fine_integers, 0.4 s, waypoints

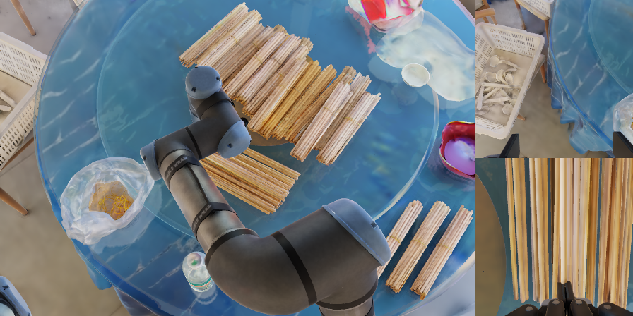R 618 -65 43, 1 -1 -100, -95 32 -1, 4. L 374 455 405, 49 3 -87, 0 -100 -3, 88. Camera 61 -241 1223, 41 8 -91, 19 -98 0
61843,-6452,4268,-18274,25522,-141,383,37383,45528,40479,-30109,56,-7950,8753

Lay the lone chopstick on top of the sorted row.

60686,-6024,3266,-18289,25522,-141,22,37383,45529,40482,-30109,56,-7950,8760
